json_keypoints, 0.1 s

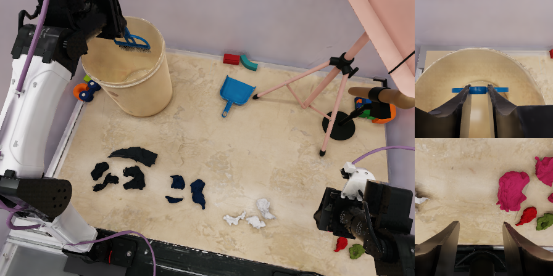R 204 -301 131, 37 0 -93, 0 -100 0, 50. L 565 319 320, 90 1 -43, 1 -100 -1, 18. Camera 147 10 755, 32 6 -94, 19 -98 0
{"right": {"points": [159.9, -300.9, 242.2, 203.8, -266.2, 130.5, 203.8, -335.8, 130.6]}, "left": {"points": [456.7, 318.0, 371.2, 565.2, 300.6, 319.5, 564.9, 338.2, 320.0]}}

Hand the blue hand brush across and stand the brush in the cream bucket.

{"right": {"points": [161.3, -300.4, 241.2, 204.6, -265.7, 129.2, 204.2, -335.7, 129.2]}, "left": {"points": [473.6, 320.6, 334.1, 579.8, 315.1, 277.6, 579.0, 335.1, 277.7]}}
